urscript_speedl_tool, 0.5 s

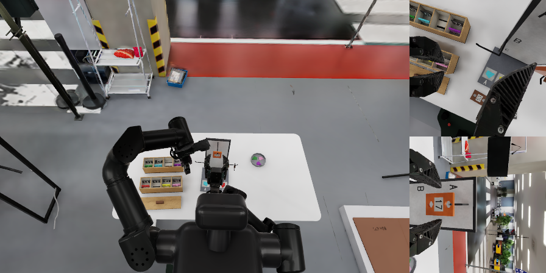R 65 1032 594, 8 17 98, 100 0 -9, 61. L -97 1104 543, 0 100 0, 37 0 -93, 17. Camera 1324, 0 82 57, 100 0 0

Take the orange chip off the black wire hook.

speedl(in_tool([0.000, 0.002, 0.001, 0.00, 0.00, 0.00]), a=5) # right
rq_move(101) # right
speedl(in_tool([0.000, 0.000, 0.000, 0.00, 0.00, 0.00]), a=5) # left
rq_move(207) # left
